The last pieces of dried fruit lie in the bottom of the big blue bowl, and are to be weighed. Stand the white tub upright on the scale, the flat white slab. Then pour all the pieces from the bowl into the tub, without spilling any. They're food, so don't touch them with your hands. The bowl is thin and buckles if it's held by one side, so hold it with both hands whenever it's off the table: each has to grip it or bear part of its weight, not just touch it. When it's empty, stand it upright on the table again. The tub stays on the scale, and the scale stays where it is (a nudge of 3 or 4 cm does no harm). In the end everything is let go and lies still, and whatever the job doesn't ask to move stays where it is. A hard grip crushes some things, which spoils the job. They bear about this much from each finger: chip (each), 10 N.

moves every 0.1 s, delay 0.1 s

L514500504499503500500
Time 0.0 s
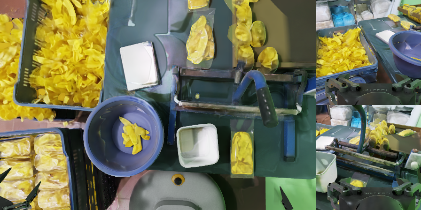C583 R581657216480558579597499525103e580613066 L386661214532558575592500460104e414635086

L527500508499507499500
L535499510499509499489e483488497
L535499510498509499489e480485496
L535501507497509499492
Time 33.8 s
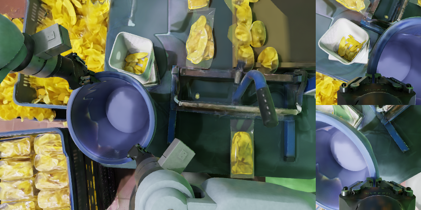C583 R473661233467594513569533435006e584605210 L445654281526596494530486406006e396550206

R499515485495502504495 L503521487494502504495e516499511
R500515487496502504495 L503521488495501504495e517499511
R499518486494502505495 L503526487494502505495
R499523482492502505495e506531474 L504533483492502505495
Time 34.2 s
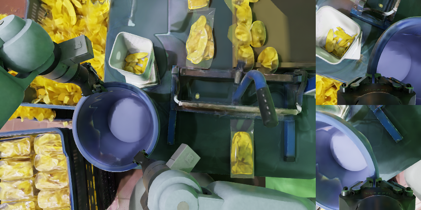C583 R473669225461592504564530429006e587617201 L447666275518597483527479406006e404552212

R499523484493502505495e503533472 L502532485492501505495
R499521487494502505495 L501529488493501505495
R499518491496502504495 L501524491495501504495
R499513494497501503495 L500518493496500503495e518505509
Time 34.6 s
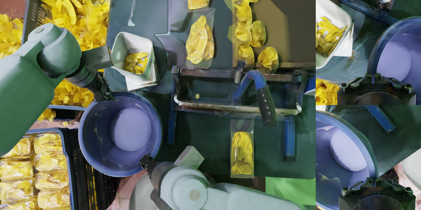C583 R472678219455589498560528425006e589626192 L448678270511596474527472408006e411558216

R499511496497500502495e498515485 L499515495497500502495e517502508
R499510500e496516485 L499512499
R498509499498501502495 L498511498498500502495
R499507499 L499510498
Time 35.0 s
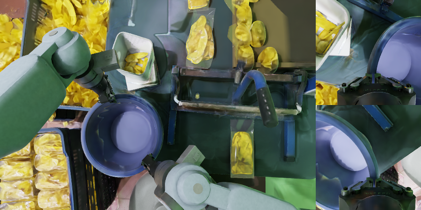C583 R472682218453588495560527424006e589631188 L448683269509595471527470409006e416560219

R500506500 L500508499
R499504500 L499506499499499501495e511500504
R499504500499500501495 L499506499e513499504
R499504500e497508492 L498505499499500501495
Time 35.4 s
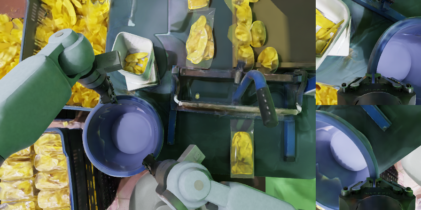C583 R472684218453588494559527424006e589632186 L448685268509595470528469409006e419561220

R499504501e497509491 L499505499
R498503499 L499505498498500501495
L499503499
hold
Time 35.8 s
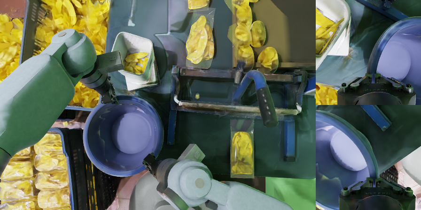C583 R472686218452588493559527424006e588634184 L448687268508595469528468409006e421562221

L499502499
L499502499
L499502499
L499501499
L499501499
L499501499
L499501499
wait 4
R500500500500500500531 L499501499500500500531
R500500500500500500531 L499501499500500500531
R501501500499500500524 L501499500500500500524
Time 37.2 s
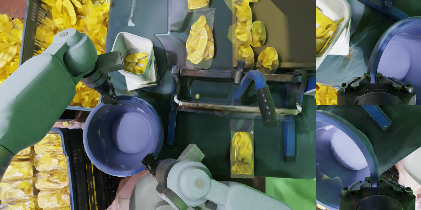C583 R471685218452587494559527424029e588634184 L448688267508594468528467410029e422563221

R501501500499500500507 L500497503501500500507
L500497503
L501498502
hold
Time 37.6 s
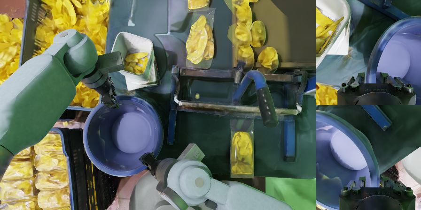C583 R472686218452587493559527424035e588634184 L448687268507595469528468410035e422562221

R507489500500500500510 L500488504500500500510
R513479501500500500510 L499476508500500500510
R518467503501501500511 L497464515501500500511
R520462500501501500506 L496460518501500500506
